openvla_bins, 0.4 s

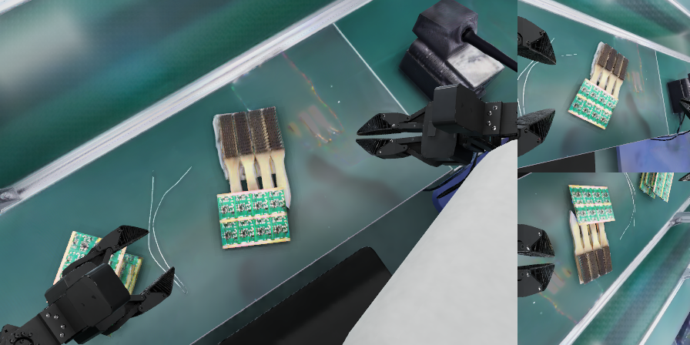R 165 -56 743, -67 -2 74, 14 -98 11, 7. L -149 117 690, 45 -31 84, 58 82 -1, 59. Camera 859, 0 -29 -96

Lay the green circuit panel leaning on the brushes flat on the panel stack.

92 175 151 132 130 102 14 155 108 174 121 132 195 160
